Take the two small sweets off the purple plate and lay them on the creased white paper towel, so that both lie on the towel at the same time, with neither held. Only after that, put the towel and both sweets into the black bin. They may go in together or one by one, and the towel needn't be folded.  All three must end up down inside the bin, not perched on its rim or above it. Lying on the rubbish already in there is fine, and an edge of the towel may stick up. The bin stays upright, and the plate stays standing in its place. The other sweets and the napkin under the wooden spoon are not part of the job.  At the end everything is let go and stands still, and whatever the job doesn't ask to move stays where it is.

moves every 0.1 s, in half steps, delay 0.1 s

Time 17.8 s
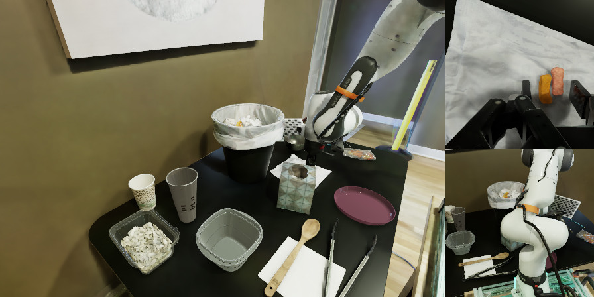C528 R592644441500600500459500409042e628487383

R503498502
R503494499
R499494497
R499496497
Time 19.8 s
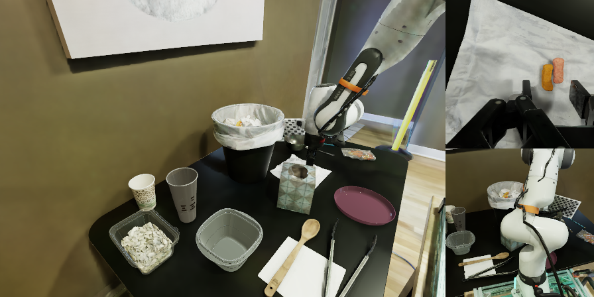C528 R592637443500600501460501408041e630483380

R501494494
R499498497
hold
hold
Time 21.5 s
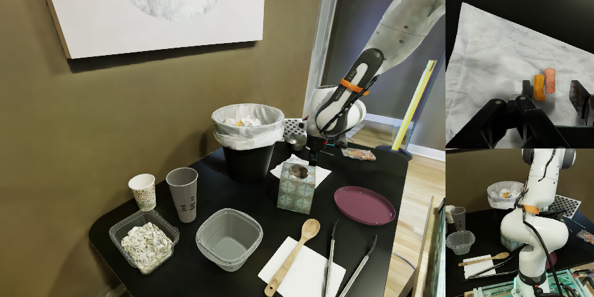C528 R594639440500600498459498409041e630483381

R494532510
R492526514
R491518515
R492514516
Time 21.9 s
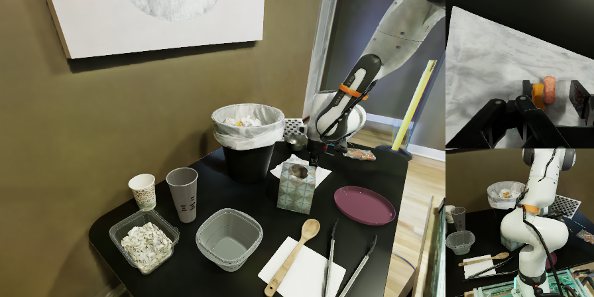C528 R594643439500600498459498409041e630485383

R492512516
R493510515
R493510515
R493510515
R494510510504498498460
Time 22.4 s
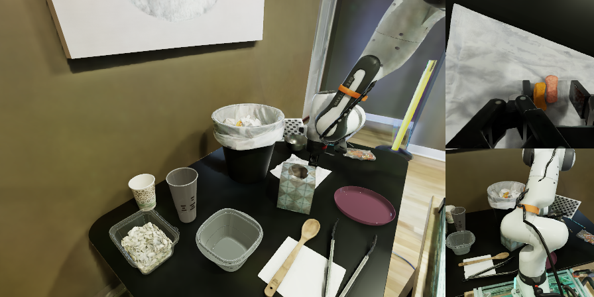C528 R594643439499600498459498409041e629486383

R496508507503498499460
R497506505503500499461
R501502503500502500470
R502500501500502500479
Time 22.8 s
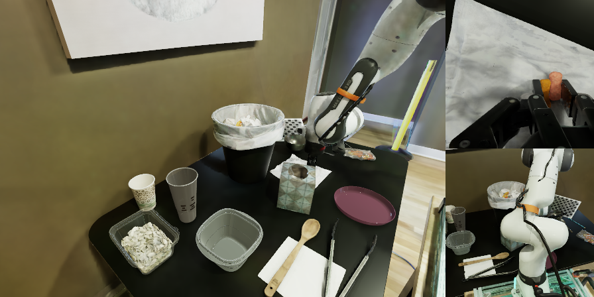C528 R593644441500600500460500408021e628487384

R503500499500502500480
R503500499500502500480
hold
hold
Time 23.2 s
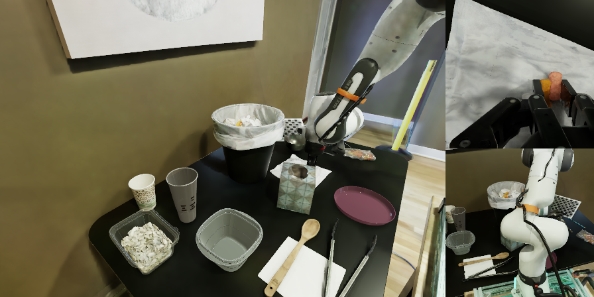C528 R593644441500600500460500409020e628487384

hold
hold
R501470498
R501440498
R499394497
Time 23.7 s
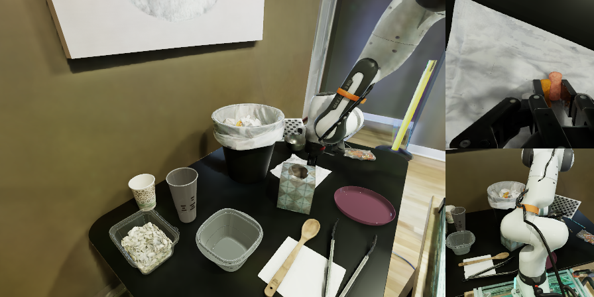C528 R593644441500600500459500409020e628486383

R496352491
R491326480
R496360472
R490360463496496500490
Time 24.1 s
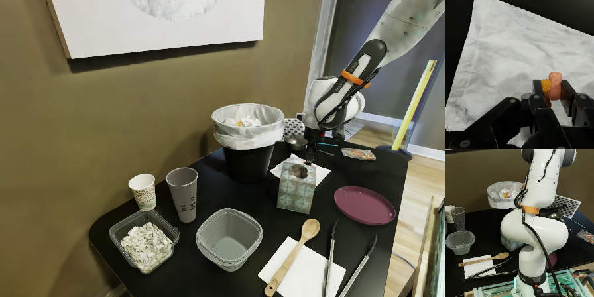C528 R591628445500600502458502409020e631478377

R485362458493496500490
R478350459493496500490
R474336461495496501490
R474328461495494501490
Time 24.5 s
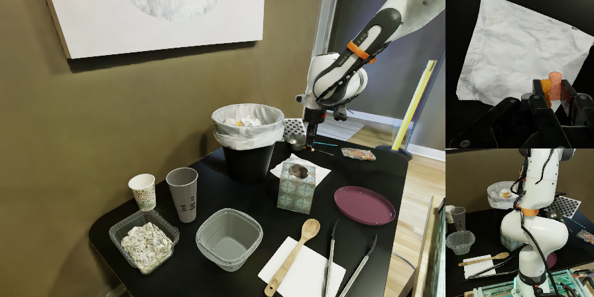C528 R588610443501600502459502409020e634469365

R468328464495494501490
R461332467495494501490
R442344476493494503490
R423354481493494503490
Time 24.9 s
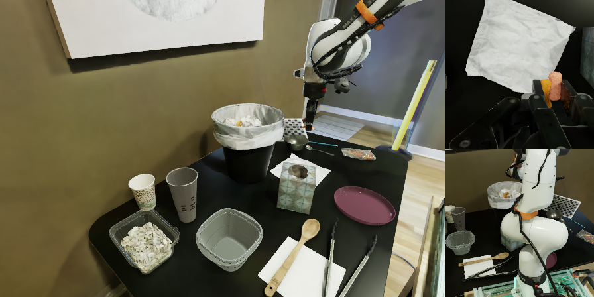C528 R583586442502600503459503409020e635462352

R411386488492494505490
R402416492492496505490
R400438495492498505490
R421464494491498504490
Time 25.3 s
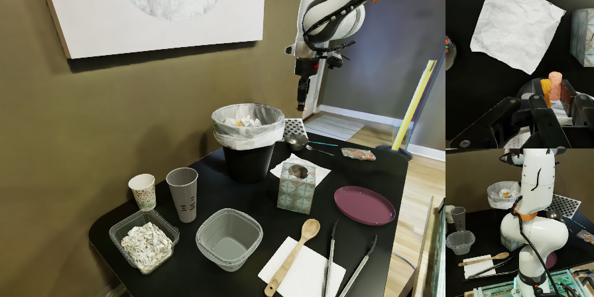C528 R573568443502600504461504408020e634460348

R417480501491498504490
R413490508492498502490
R400492514492498502490
R417494510493498500490
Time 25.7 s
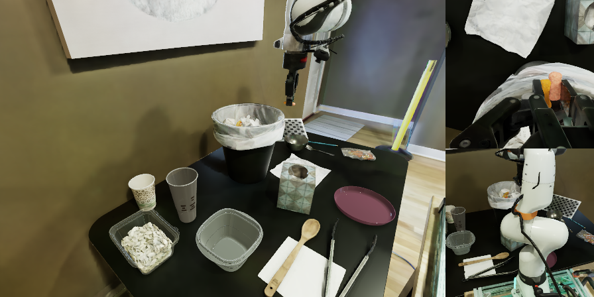C528 R562565445500600503461503408020e632462352

R416500512493496500490
R422504513494496499490
R423504514494496499490
R428504510494498499490
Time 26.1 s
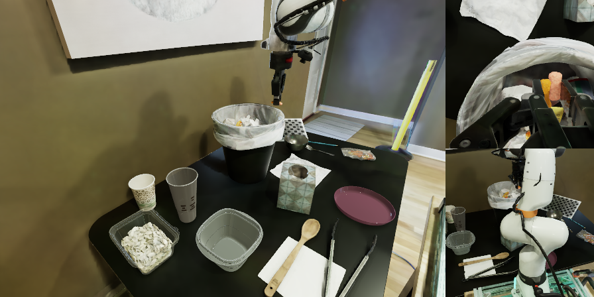C528 R552565448500600502461502408020e628466359

R438502507494498499490
R447500503494498499490
R454498498496496500490
R460496497496496500490
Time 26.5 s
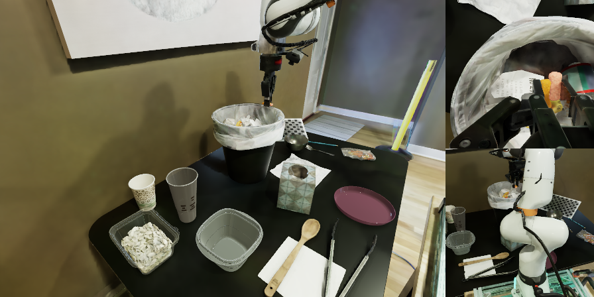C528 R544567451500600502461502408020e624471364

R464496494
R467496492496496500490
R467496492496496500490
R468496490494498499490
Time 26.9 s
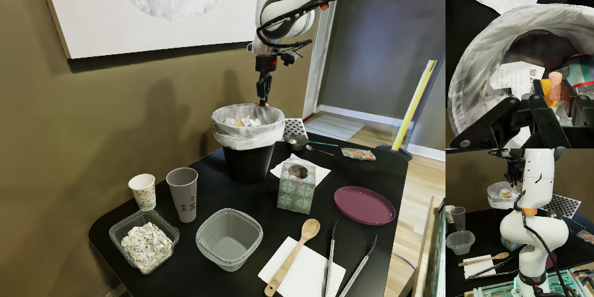C528 R541568452499600502461502408020e622473366

R474494489495498497490
R477494488
R482492487
R486492484
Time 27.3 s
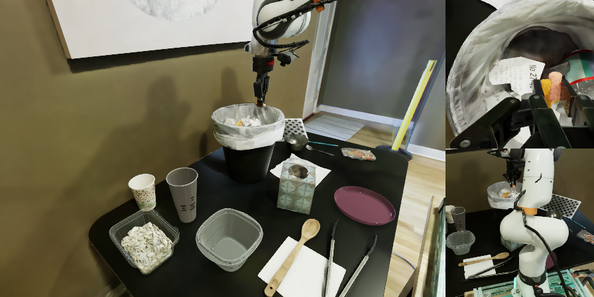C528 R539568453500600502461502408020e621475368

R489492484
R489492484
R489492487
R490496489
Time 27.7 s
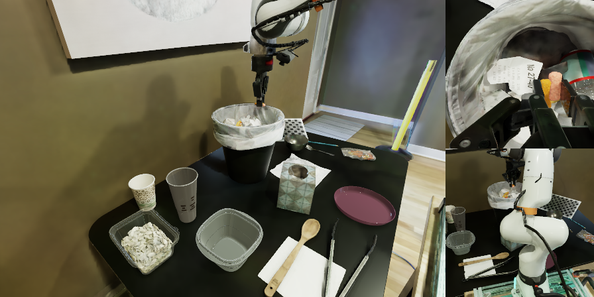C528 R538567452501600501462501408020e620475368

R494498494
hold
hold
hold
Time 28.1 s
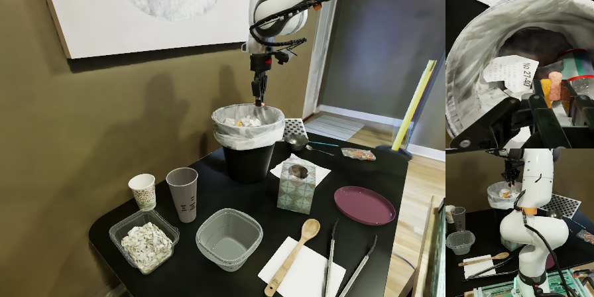C528 R537567451501600500462501407020e620475368

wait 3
R506512494499504502490
R509526489499508502490
R511554486499512502490
R512580484501514503490
R511582486501514503490
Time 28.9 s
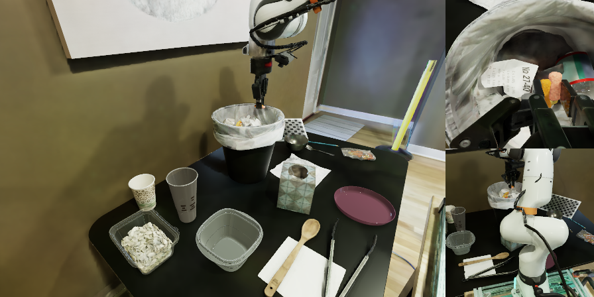C528 R538570450502600499460500408020e619476368

R514586485502514504490
R516586486502516504490
R518578485503518502490
R521574485503518502490
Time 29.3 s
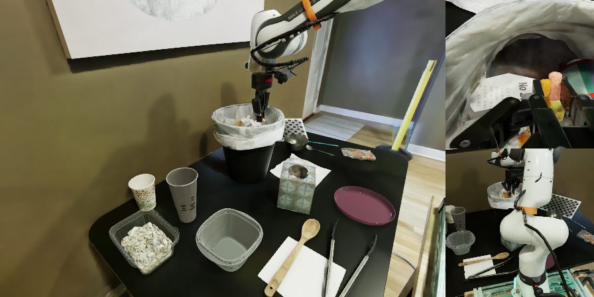C528 R539583448501600498454499411020e619477370

R516560489504514500490
R511550493506508501490
R508538498506504501490
R506530501506504501490
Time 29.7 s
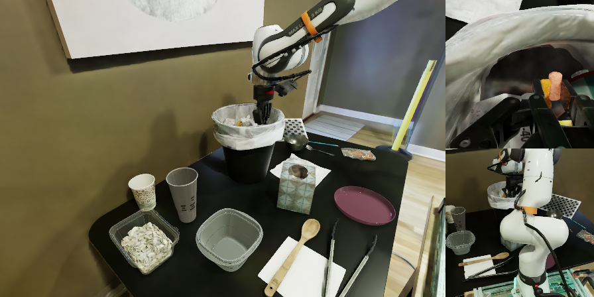C528 R540592446500600497450498414020e619478372

R506524501507502500490
R505518503505502499490
R505514503505502499517
R507510504507502500517
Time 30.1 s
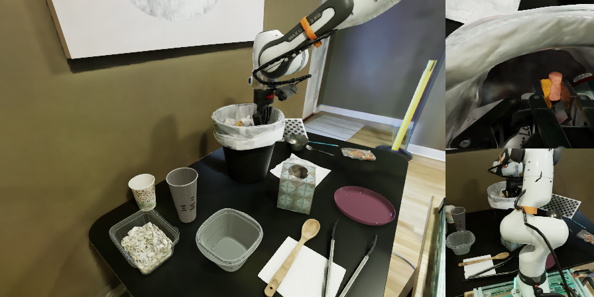C528 R540595446500600497449497414020e619479372

R506506506507502500517
R507504504507502500510
R507504504507502500500
R505504503507502500500
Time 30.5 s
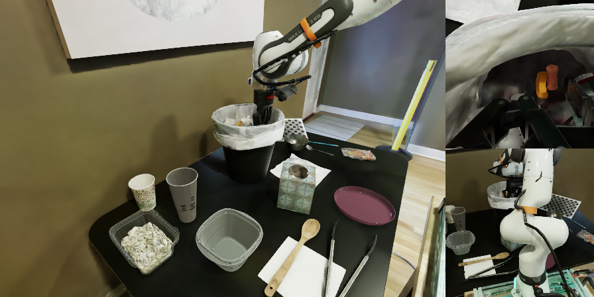C528 R540596446499600497449497414037e618479373

R506504501507500497500
R508502498
R505498496
R504494498
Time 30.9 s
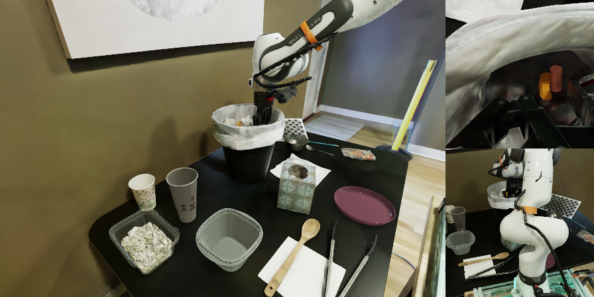C528 R540597447500600499449499414037e618479372

R505492499
R504492500
R504466500
R501440498
